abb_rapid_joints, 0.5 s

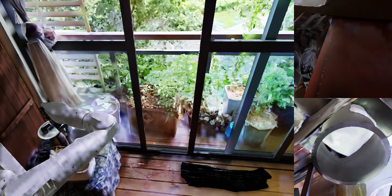R joints -83 -32 94 103 14 -17 85, 544 -14 669, 12 -6 -99, 59 81 2, 76. L joints 55 120 -40 -154 18 -46 81, 196 319 845, -2 1 -100, -5 100 1, 89. Camera -262 -742 1707, 73 13 -67, 12 -99 -7
T_ROB_R: MoveAbsJ [-83.5,-32.0,94.0,102.9,13.8,-17.2,85.0], vmax, fine, tool0;
T_ROB_R: g_MoveTo 76.5;
T_ROB_L: MoveAbsJ [54.8,120.2,-40.2,-154.0,17.7,-46.1,81.0], vmax, fine, tool0;
T_ROB_L: g_MoveTo 89.2;

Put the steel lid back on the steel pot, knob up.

T_ROB_R: MoveAbsJ [-87.2,-23.2,96.3,102.1,19.5,-12.4,85.9], vmax, fine, tool0;
T_ROB_R: g_MoveTo 77.8;
